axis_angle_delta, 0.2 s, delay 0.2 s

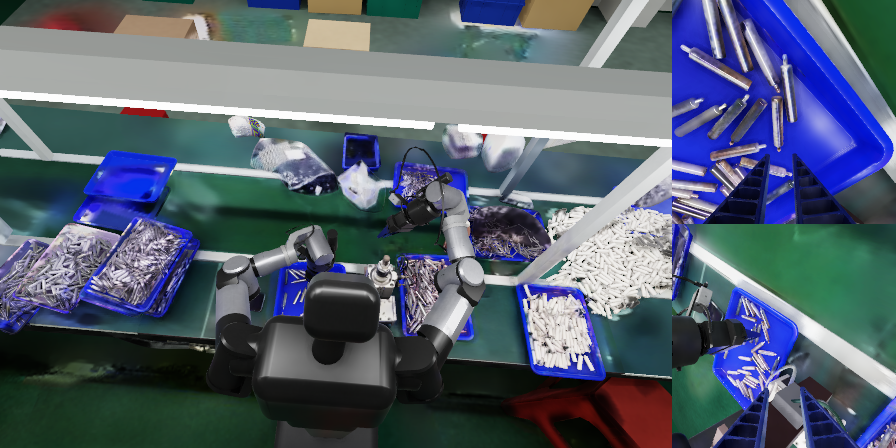R 479 -163 262, -2 63 -78, 43 -70 -57, 28. L 383 47 65, 3 0 -100, 76 -65 3, 22. Camera -183 -10 1378, 53 1 -85, 6 -100 3

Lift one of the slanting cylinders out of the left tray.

right position: 0.0 0.0 0.0; rotation: -0.31 -0.68 -0.66 0.1; gripper: 2.7
left position: 0.2 0.2 -0.7; rotation: 0.16 -0.85 0.51 0.4; gripper: 2.1
